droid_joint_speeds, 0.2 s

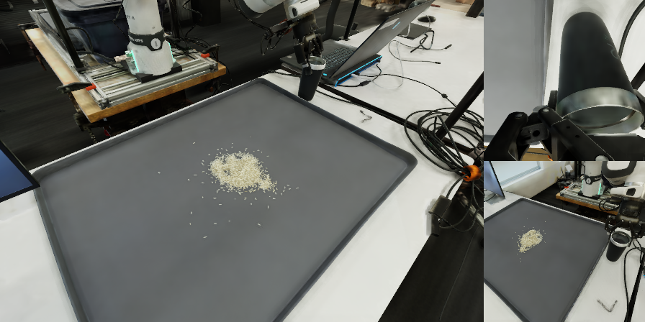R joints 67 24 -33 -131 -53 178 82, 491 361 100, 49 8 -87, -17 99 0, 73. Camera 924 -352 454, -52 47 -72, 65 76 3

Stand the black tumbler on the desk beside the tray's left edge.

[0.03, 0.08, -0.04, 0.02, -0.02, 0.05, 0.04, 0.63]
